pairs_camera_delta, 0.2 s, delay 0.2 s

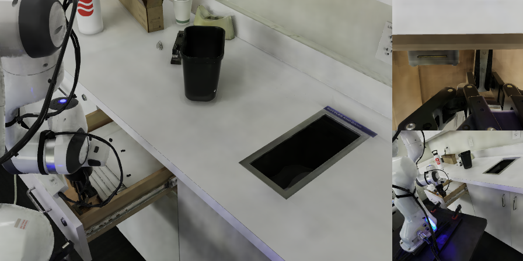R -309 195 1265, -2 76 65, -64 -51 57, 25. Camera 849, 0 -75 -66

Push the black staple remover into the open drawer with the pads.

position x=+2 y=+0 z=+7 rotation rx=-0.3 ry=+0.0 rz=-1.3 grip=+35
